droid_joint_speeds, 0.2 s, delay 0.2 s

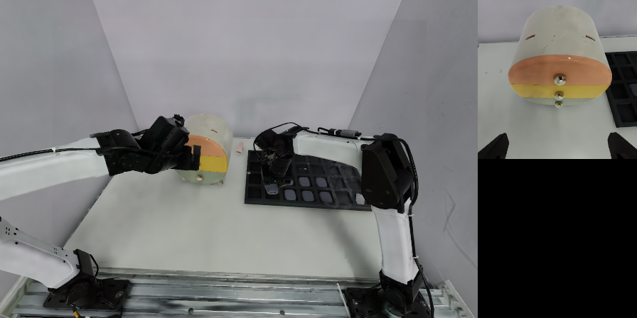R joints 40 121 100 -59 5 34, 350 -120 92, 18 4 -98, -10 99 3, 43. L joints -51 79 70 -38 -36 -31, 308 179 266, 82 -7 -57, -9 -100 -1, 95. Camera -174 2 672, 75 1 -66, 2 -100 2

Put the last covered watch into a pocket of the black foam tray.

[-0.03, 0.05, 0.06, -0.01, -0.01, 0.07, 0.62, 0.00, 0.00, 0.00, 0.00, 0.00, 0.00, 0.00]
